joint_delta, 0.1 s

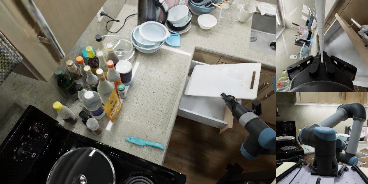R joints -221 -24 134 -265 -74 62, 522 -181 60, 85 -36 -39, -48 -18 -86, 8. Camera 495 427 901, 36 -29 -88, -64 -76 -1

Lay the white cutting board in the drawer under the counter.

R532535444524494486492
